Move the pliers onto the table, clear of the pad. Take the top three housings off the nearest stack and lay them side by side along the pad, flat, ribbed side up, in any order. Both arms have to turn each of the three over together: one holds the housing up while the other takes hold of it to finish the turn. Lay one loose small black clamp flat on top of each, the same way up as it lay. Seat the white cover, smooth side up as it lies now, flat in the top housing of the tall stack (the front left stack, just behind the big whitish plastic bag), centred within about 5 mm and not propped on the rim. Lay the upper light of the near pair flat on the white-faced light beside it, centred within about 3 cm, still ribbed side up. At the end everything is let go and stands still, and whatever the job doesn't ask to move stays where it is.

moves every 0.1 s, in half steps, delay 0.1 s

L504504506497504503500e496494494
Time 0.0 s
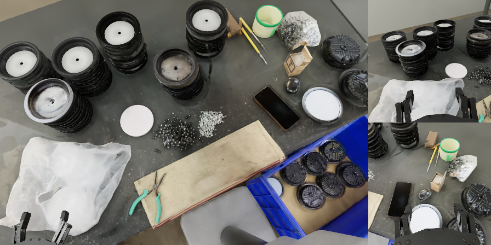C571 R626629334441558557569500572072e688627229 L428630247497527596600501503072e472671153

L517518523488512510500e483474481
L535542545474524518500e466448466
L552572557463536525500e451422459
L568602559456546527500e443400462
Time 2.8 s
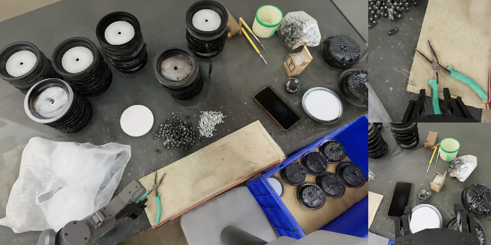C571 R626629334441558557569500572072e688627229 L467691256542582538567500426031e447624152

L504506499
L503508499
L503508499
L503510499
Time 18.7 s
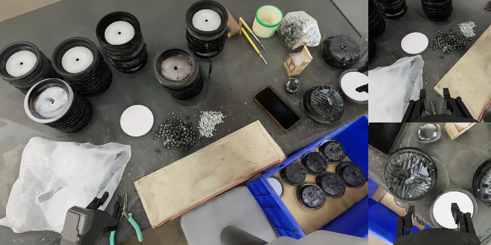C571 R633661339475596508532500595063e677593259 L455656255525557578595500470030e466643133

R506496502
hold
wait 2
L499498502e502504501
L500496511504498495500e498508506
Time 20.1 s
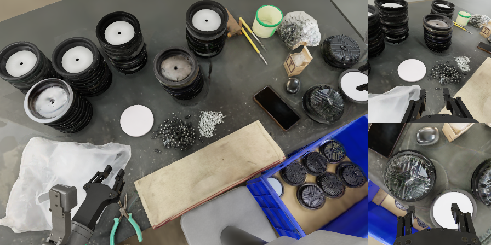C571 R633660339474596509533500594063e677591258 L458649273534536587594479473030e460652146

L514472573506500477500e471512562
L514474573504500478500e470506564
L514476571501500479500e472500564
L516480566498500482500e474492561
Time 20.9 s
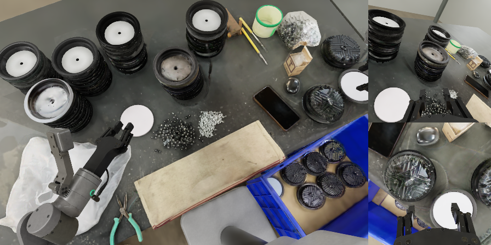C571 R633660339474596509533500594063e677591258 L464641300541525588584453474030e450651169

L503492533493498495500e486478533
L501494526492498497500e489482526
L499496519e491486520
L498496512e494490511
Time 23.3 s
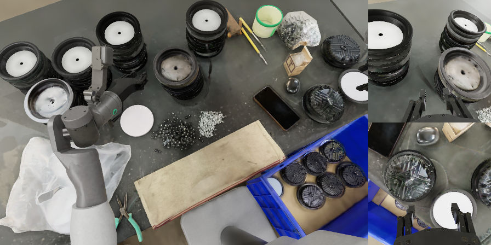C571 R633660339474596509533500594063e677591258 L469654345535551579593474476030e456645218

L540494559488508532500e540446576
L532488546492506529500e539450563
L526484535493504525500e533456548
L516488525492502521500e527464536
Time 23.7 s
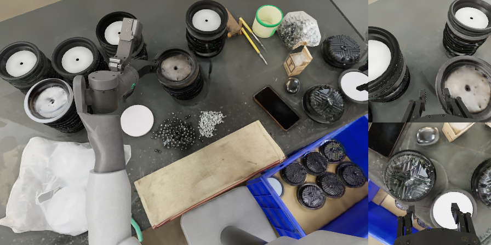C571 R633660339474596509533500594063e677591258 L476654356525564573596493473030e463636233

L512490515496502511500e518476521
L506494507e506492507
hold
hold
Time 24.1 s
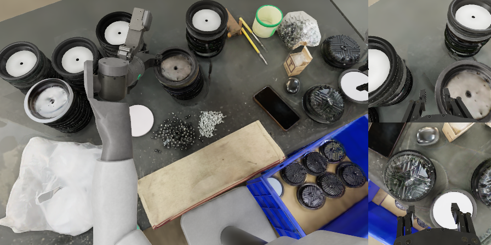C571 R633660339474596509533500594063e677591258 L477652359521567571596500472030e467631237

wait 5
L503506499
L504510499
L504512499
L504510499
L504508499
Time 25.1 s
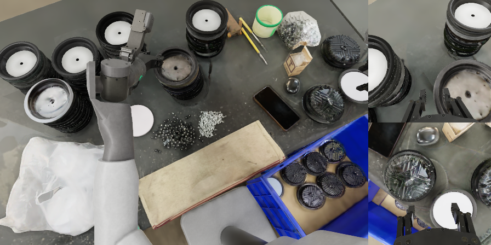C571 R633660339474596509533500594063e677591258 L478654359521567571596500472030e467632237

L504506501
L504506501
L504508499
L503508499e491494495
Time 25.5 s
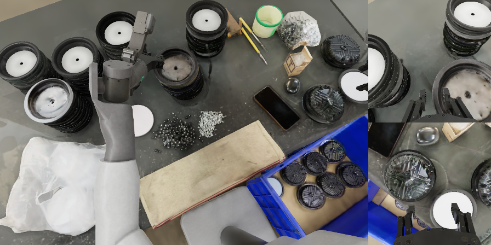C571 R633660339474596509533500594063e677591258 L479655359521567571596500472030e467633237

L502508501e489492494
L490508498
L496508499
L496508499
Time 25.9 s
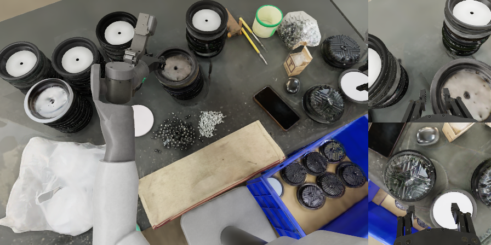C571 R633660339474596509533500594063e677591258 L480657359521567571596499472030e466633236

L498510499
L496508499
L496506499
L496502499
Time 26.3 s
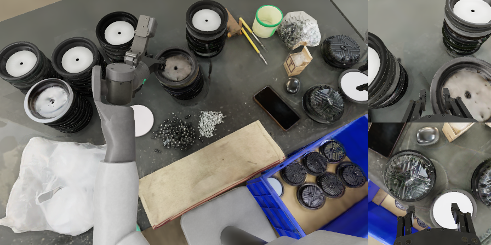C571 R633660339474596509533500594063e677591258 L480658359521567571596499472030e466633236

Le493492495
Le493492495
L494500500
hold
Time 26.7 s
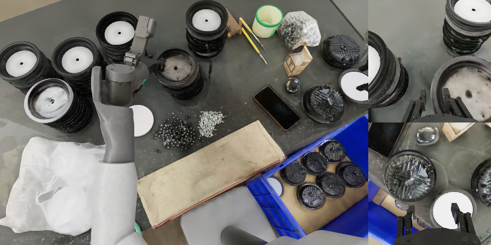C571 R633660339474596509533500594063e677591258 L479658359521567571596500472030e465633236

hold
hold
hold
L500498500500500500470
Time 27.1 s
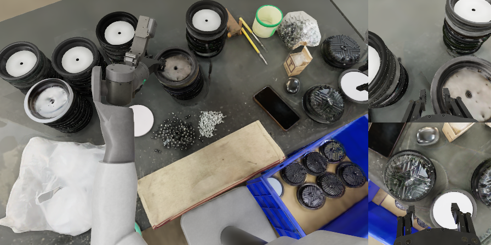C571 R633660339474596509533500594063e677591258 L479658359521567571596499472030e465633236

L498500499500500500470
L498500499500500500482
L500500500500500500492
L500500500500500500492
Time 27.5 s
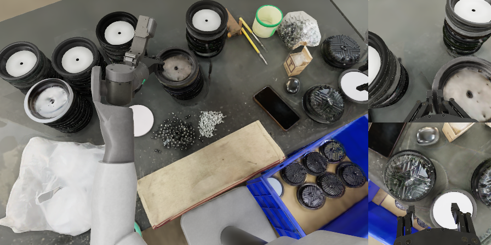C571 R633660339474596509533500594063e677591258 L479658359521567571596500472008e465632235

L500500500500500500492
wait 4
L500470500
L500438500
L507434486518498498492
L517452470532496493492
L516474455536496490492
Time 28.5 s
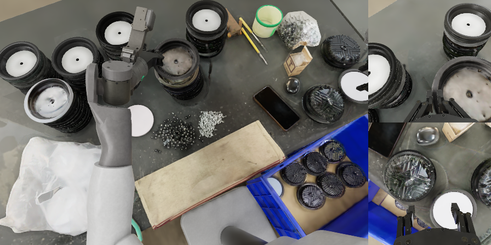C571 R633660339474596509533500594063e677591258 L480648357520561577596501474008e463633233

L518470456537498492492e470576425
L518468456537498492492e474560425
L514470456536496494492
L516472455535496492492
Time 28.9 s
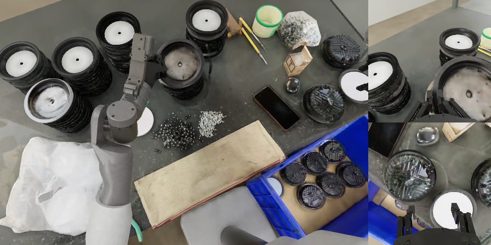C571 R633660339474596509533500594063e677591258 L483641349520536591597503477008e458649218

L516472455535496492492
L515472454537496492492
L515472454537496492492
L514472456535496492492
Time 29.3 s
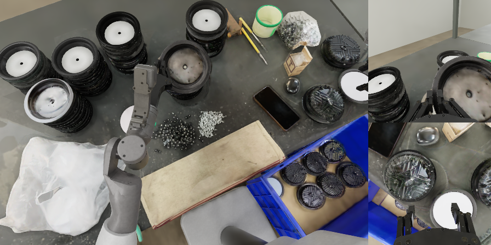C571 R633660339474596509533500594063e677591258 L486633340519509598598503481008e458660204

L514472456535496492492
L514472456535496492492
L514474456535496492492
L514472456535496492492
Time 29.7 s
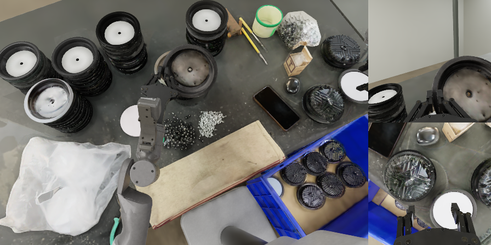C571 R633660339474596509533500594063e677591258 L489626331515481597599502485008e461668194

L516472457535496492492
L516470457535496492492
L515472459535496492492
L509486476519498494492
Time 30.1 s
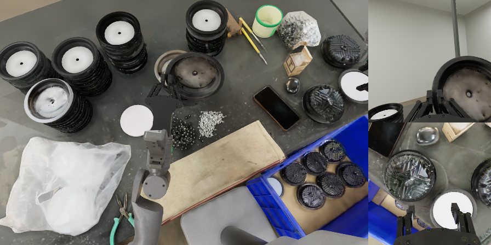C571 R633660339474596509533500594063e677591258 L491619322511455588599501489008e465674188

L501502496
hold
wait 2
R494506500501500504500e502504501
R473516499502498513500e510518497
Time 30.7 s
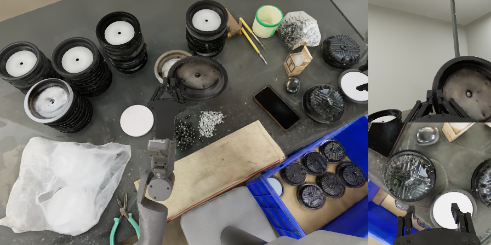C571 R633660340474596510533500594063e677592258 L492618320510450586599500489008e468675188

R440530495504494529500e517540495
R401536491508490543500e524560494
R362530488510490555500e522578497
R323510482512490566500e515590505
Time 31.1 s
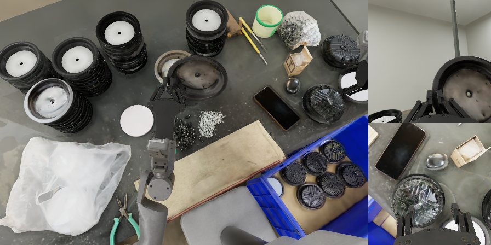C571 R618665339451586513529502596063e680600258 L492618320509450586599500489008e468676188

R292482475509490574500e505596517
R274446464506490577500e491596531
R273418451502492577500e479588541
R286398439495492573500e467578550
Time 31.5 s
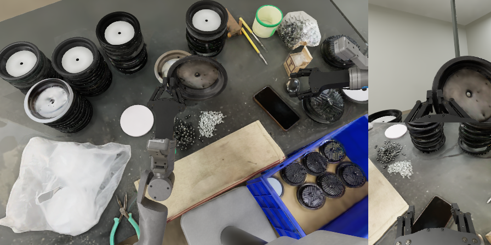C571 R575659334413547514521510597063e680619261 L492618320509450586599500489008e468676188

R312394427490492562500e457564554
R340394425488492551500e455548554
R376412427486490539500e455534547
R411434440488492527500e463520538
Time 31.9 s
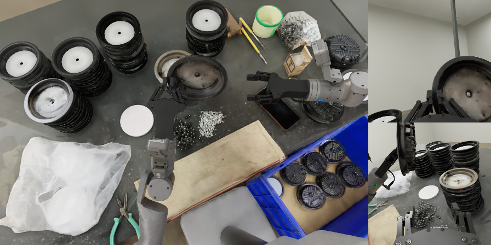C571 R539638321401508509510524596063e673631271 L492618320509450586599500489008e468676188

R448462462493494514500e477510523
R479484482498496506500e490504509
R495496496
hold
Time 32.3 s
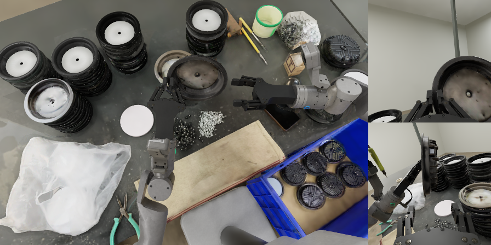C571 R530631315400499506505529595063e668633276 L492618320509450586599500489008e468676188

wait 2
R481484506
R462468516
R457456518
R459454519
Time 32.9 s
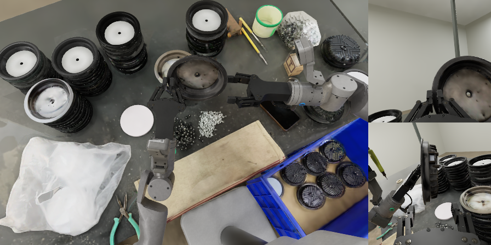C571 R525628317400499505505530595063e664635279 L492618320509450586599500489008e468676188

R467462514
R477470511
R489484507
R496492505
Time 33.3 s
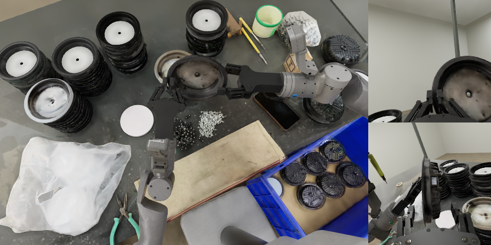C571 R519622319400499505504530595063e658636284 L492618320509450586599500489008e468676188

R501498504
R501498503
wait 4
R501500503498500499460
R501500503498500499460
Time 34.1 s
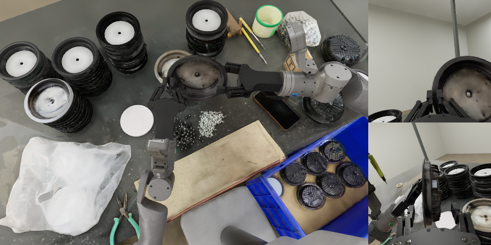C571 R518621319400498505504530595056e658636284 L492618320509450586599500489008e468676188

R499498502500500500460
R500500500500500500469
R500500500500500500472
R500500500500500500472
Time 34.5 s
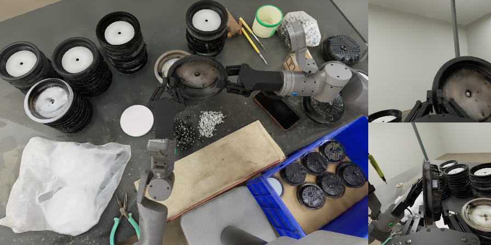C571 R518621319400499505505530595029e658636284 L492618320509450586599500489008e468676188

R500500500500500500472
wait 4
L500500500500500500523
L500500500500500500523
L500500500500500500517
hold
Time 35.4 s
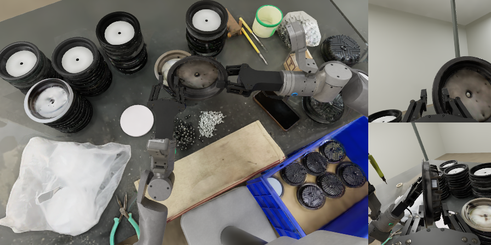C571 R518621319400499505505530595029e658636284 L492618320509450586599500489028e468676188

hold
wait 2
L498482476
L496462454
L481458472484502503500
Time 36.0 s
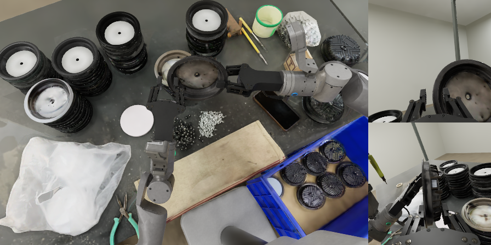C571 R518621319400499505505530595029e658636284 L491615317509450586599499489029e466674186

L465468502468502505500
L457458508467502509500
L457458508468502507500
L464462506469502510500
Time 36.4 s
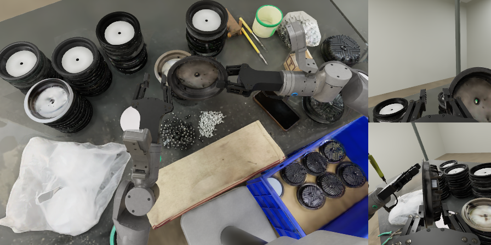C571 R518621319400499505505530595029e658636284 L485610317512472595599498487029e458666185

L471470504467504509500
L470474506465504508500
L470472506467502509500
L470470506468502507500
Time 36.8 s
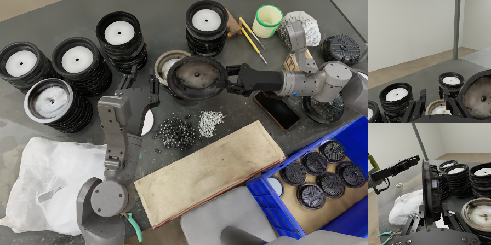C571 R518621319400499505505530595029e658636284 L479606319516499599599499484029e451655192

L472474507466504507500
L481478506483502505500
L492484504e493478502
L502504501e494490493
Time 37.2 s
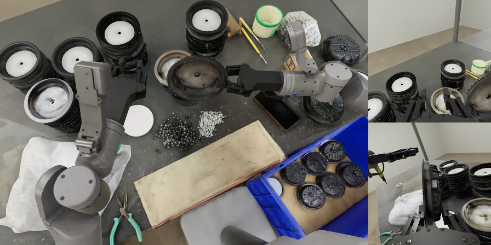C571 R518621319400499505505530595029e658636284 L475602320518517597598500482029e448645201

L498504499
hold
hold
R500500500543502499490
R500500500587502496490
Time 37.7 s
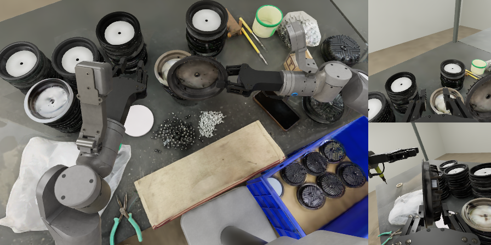C571 R518621319400499506505523597029e658636284 L475602320518517597598500482029e447644200

R499500496596500494490
R499498497596500494490
R501500498596502494490
R503500499596502494490
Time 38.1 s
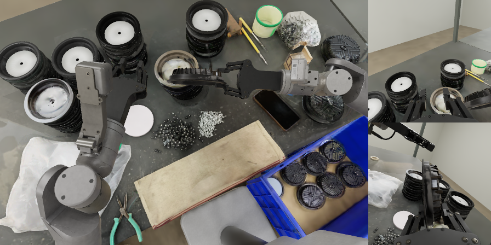C571 R518621319400498506506452588029e658634284 L475603320518517597598500482029e447644200

R501500498596500494490
R500498500596500494490
R501498503596502494490
R502498501596502494490
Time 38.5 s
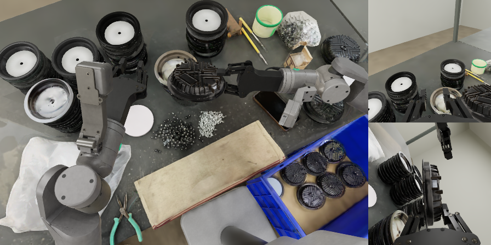C571 R518621319400499505503405532029e658632285 L475603320518517597598500482029e447644200

R500498500552500498490
R499498497508500501490
hold
hold
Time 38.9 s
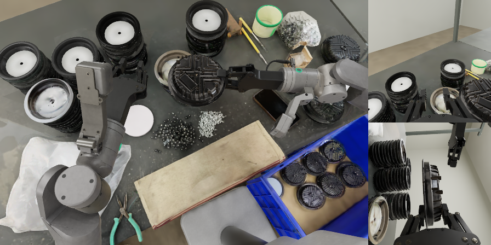C571 R518621319400499506502400500029e658631285 L475603320518517597598500482029e447644200

hold
R488518487499496496490e492504504
R454564451498488487490e470514517
R417620401497476473490e440528531
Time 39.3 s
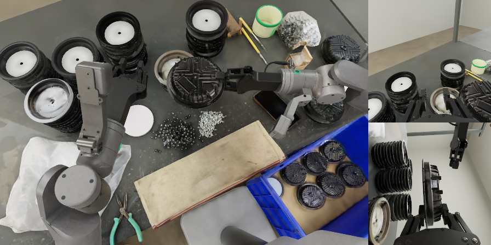C571 R516624317400501504499400500029e656632286 L475603320518517597598500482029e447644200

R397658352498464465490e414538537
R399670316501458462490e400540536
R417668302506458462490e394540529
R441646310508460467490e400534519
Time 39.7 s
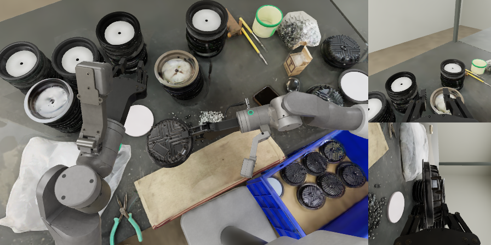C571 R497656286406526480474404495029e640638292 L475603320518517597598500482029e447644200

R466612343509466476490e417526510
R485570401506478483490e448518502
R495528460503492492490e478508501
R498508493
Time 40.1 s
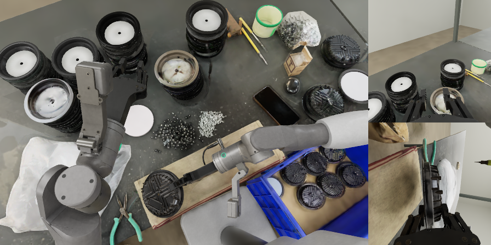C571 R491675260417542464461409483029e625643295 L475603320518517597598500482029e447644200

hold
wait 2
L502506507498500499500e502498507
L506522525492504497500e504496518
L514544550486508493500e507492532
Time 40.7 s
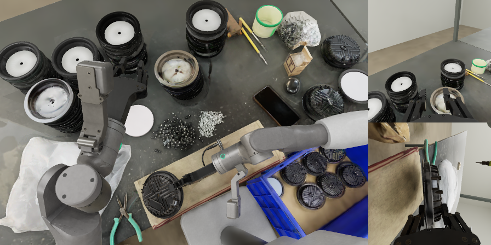C571 R491675260417543464461410483029e625643295 L475604321518518597598499481029e447644201

L521566570482510491500e511488546
L529584583477512492500e514482556
L535600590472512494500e517474564
L535610590470512500500e521466570
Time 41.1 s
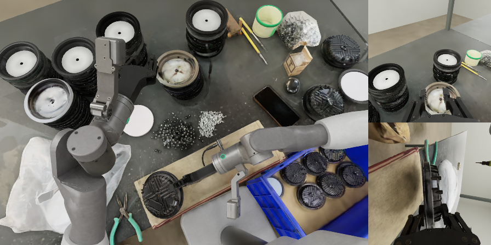C571 R491676259417543464461410483029e625643295 L480619335527531591596491475029e450641210

L533616584470510506500e526460569
L522616574471508511500e528454568
L507606562471504515500e531452562
L488592549474500518500e531450556
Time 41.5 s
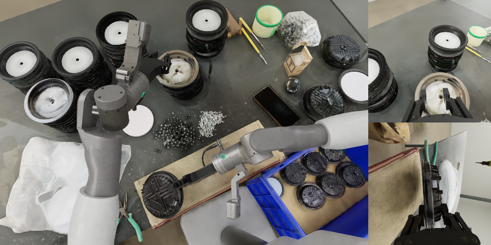C571 R491676259417543464461410483029e625643295 L486642351531551580595490470029e455633223

L477570539479500518500e530454547
L466550528485498518500e527460537
L470532519490498516500e521468525
L481518510494498511500e513480516
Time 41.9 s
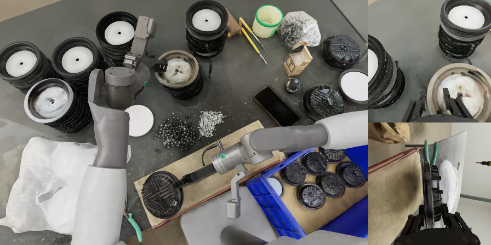C571 R491676259417543464461410483029e625643295 L481656358523565573596498472029e460625232

L493504506e507492509
hold
hold
hold
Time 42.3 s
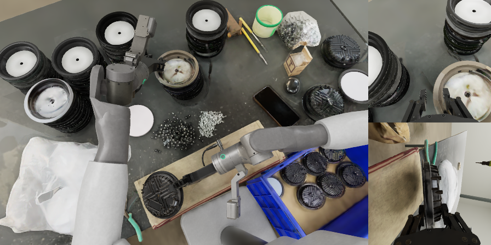C571 R491676259417543464461409483029e625643295 L479657359520567572596500472029e461623233

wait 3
R500502500 L500504500
R500504500 L501508498
R500506500 L501510498
R500508500 L501510498
R501508503 L498508499
R501508503 L499510497
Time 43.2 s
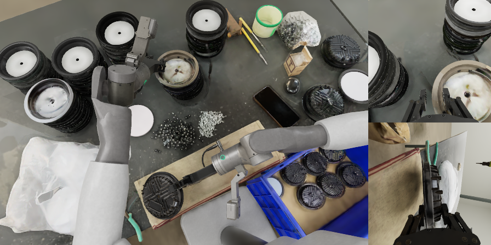C571 R491677259417542464461409483029e625644295 L480659359521567571596500472029e461623233

R501506504 L498506499
R501506503 L498506499e498492499
R499506502 L498508499e498490499
R499508502 L492510499
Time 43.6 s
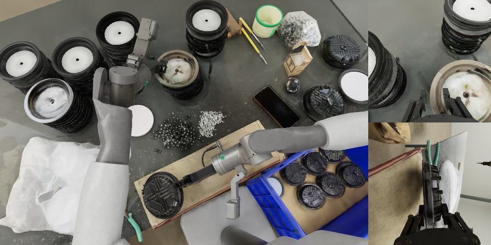C571 R491678259417542464461409483029e625644294 L480660359521567571596500472029e461623233

R501508503 L496508499
R502508501 L498508499
R501508503 L498510499
R501504503 L498508499
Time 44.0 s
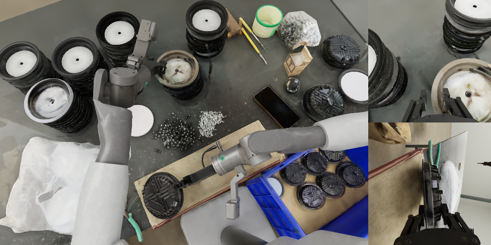C571 R491679259417542464461409483029e625645294 L480661359521567572596500472029e461623233

L498506499
L498504499
hold
hold
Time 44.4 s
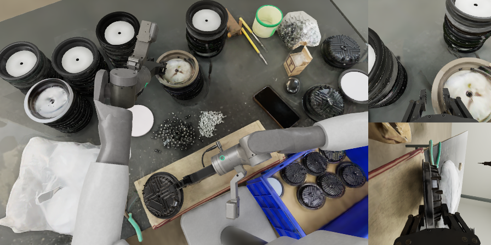C571 R491679259417542464461409483029e625645294 L480662359520567572596500472029e461623233

hold
R503506503500500500534 L498500499498500499471
R505512504500500500534 L498500499498500499471
R514516509498500499529 L500498500500500500483
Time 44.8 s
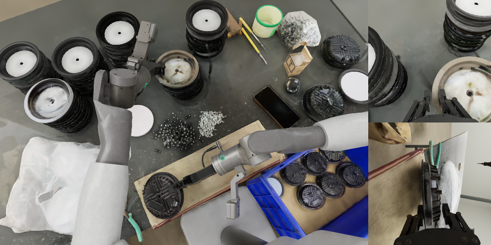C571 R491679259417542464462409483042e626645294 L479662358520567571596500472014e461623233

R521516512498500499510 L504498501500502500490
R524516515 L502498501500502500490
R526514511 L500498500500500500490
R526510510
